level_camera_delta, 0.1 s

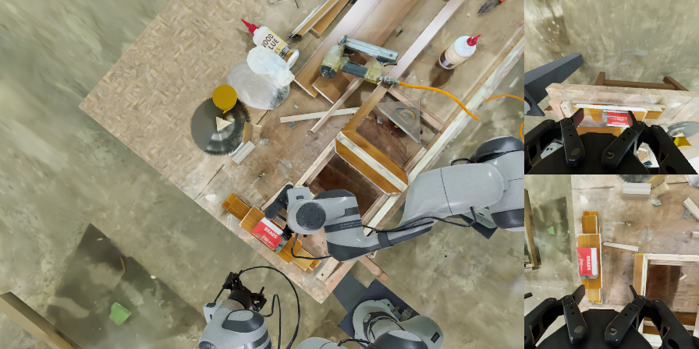R 103 1288 -57, -4 100 -5, 62 7 78, 88. L -40 1344 -262, 27 90 35, -79 0 61, 88. Camera 1494, 0 100 7, 100 0 0

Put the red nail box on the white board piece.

R500504499500500500501 L500500500500500500501
